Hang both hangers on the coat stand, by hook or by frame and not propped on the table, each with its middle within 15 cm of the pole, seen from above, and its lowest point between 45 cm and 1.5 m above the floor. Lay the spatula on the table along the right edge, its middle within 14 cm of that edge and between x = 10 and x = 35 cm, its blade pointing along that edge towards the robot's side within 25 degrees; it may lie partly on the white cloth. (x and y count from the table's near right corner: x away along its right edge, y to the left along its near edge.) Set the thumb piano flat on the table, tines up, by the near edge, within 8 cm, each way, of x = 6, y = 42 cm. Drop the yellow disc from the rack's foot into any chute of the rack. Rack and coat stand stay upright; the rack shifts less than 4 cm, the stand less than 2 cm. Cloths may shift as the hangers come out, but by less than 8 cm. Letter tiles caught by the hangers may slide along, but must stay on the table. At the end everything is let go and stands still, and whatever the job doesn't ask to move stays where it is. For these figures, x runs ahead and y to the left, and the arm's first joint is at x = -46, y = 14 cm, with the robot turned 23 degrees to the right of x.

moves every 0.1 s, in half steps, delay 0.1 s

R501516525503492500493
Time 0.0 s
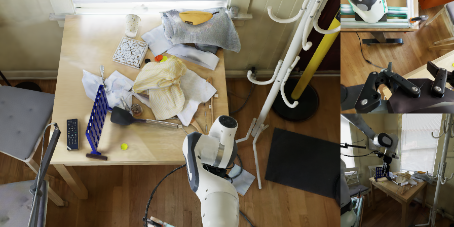C563 R531896379480595477409490540088e533789283

R502532551507484498493
R504546575508476497495
R504538564506478497500
R504540572504476498494
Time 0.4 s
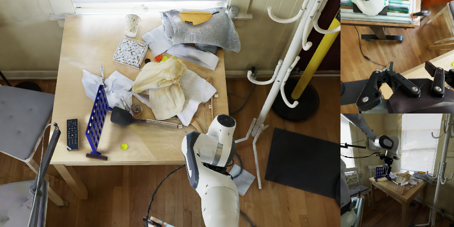C563 R531901385482596480406489533081e534788289

R505542580506474497493
R507546590508470497493
R504536572506476497500
R504540575506476497494
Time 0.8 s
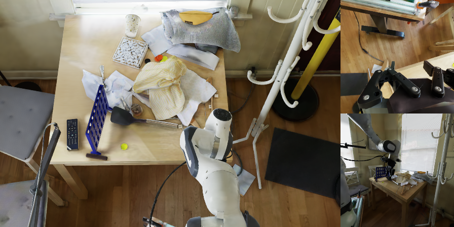C563 R532907395485597481403489522075e536787301

R505542580507474495494
R505546592510470495495
R503536573507476498500
R502540575507476498494
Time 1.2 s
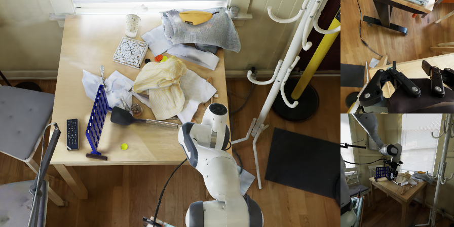C563 R532912403488598483401490511068e538788311

R505542580508474497494
R505546592510470495494
R503536573507476498500
R502540575507476498493
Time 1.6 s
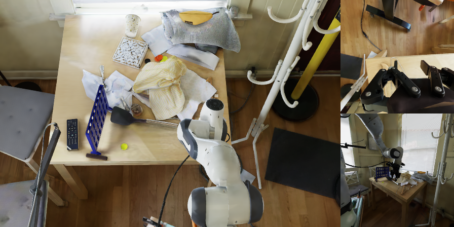C563 R533919414492599485400491498062e540790323

R503542582508474497494
R505546592511470497495
R502536575507476498500
R500540576507476498494
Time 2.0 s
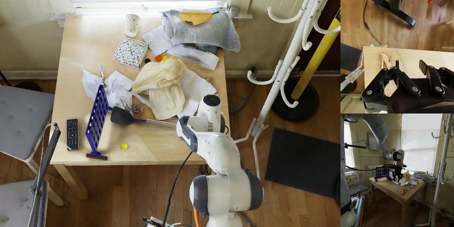C563 R533925424494599488401493486056e541793333

R502542583510474498494
R504546593511472497495
R502536575507478498500
R502540578507476498493
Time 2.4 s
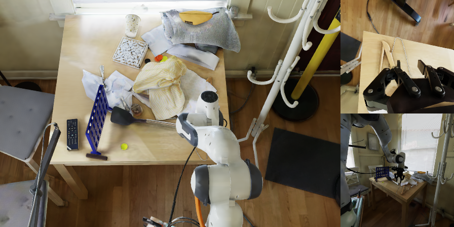C563 R534931434496600491403494475049e543798342

R503542585510474498493
R504544590511472497494
R503536576510478498500
R503534568507480498494
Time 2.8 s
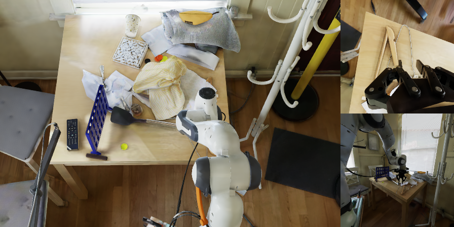C563 R534937444498600495407496464042e544803350

R504528564507480498494
R505524559507482498495
R505520554507484498500
R503518547507486498500
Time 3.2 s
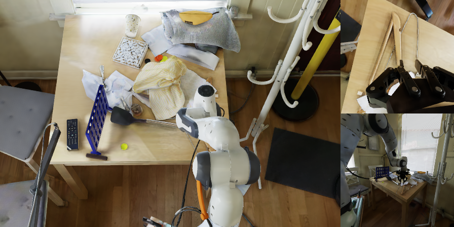C563 R534941450498600496410497458036e545808355

R504514539506488497500
R503510535506490497500
R504508534506490497500
R506508532506490497500
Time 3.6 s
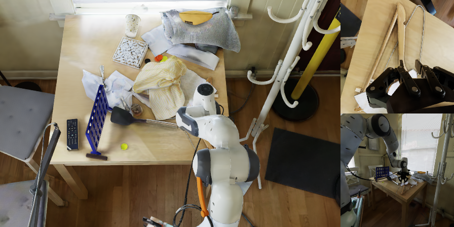C563 R534943454499600498411498454036e545810358

R506508532506490497500
R505506527504492498500
R507504522504494498500
R506500517504496498500
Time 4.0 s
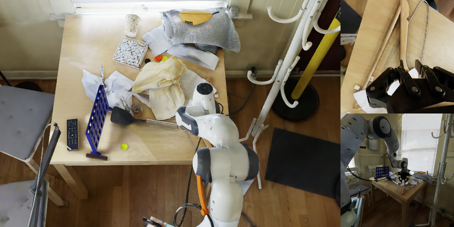C563 R534945456499600498412499452036e545812360

R506498514
R506498514
R508498512
R506498511
